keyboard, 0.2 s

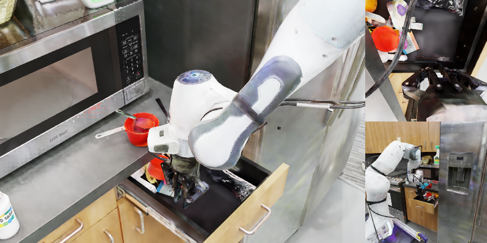R -1 770 652, -6 100 -7, 72 0 -69, 28. Camera 720, 0 63 78, 100 0 0

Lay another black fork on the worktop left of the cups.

> f11 w1 i1 l1
